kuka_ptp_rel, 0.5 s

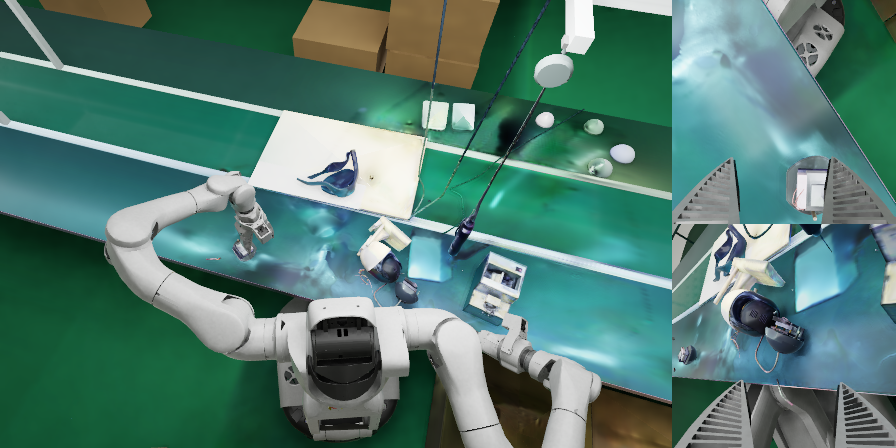R joints -159 -8 73 -136 72 -61 49, 93 -363 180, 57 47 -67, -19 -72 -67, 86. L joints -54 58 144 -113 -4 -8 -61, 437 258 149, 0 0 -100, -59 81 0, 88. Camera -195 17 1368, 49 -2 -87, -6 -100 -1

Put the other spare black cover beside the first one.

R: GRIP(87.0)
L: PTP_REL {A1 -1.03, A2 0.82, A3 3.64, A4 8.51, A5 2.34, A6 -10.34, A7 2.58}
L: GRIP(90.3)
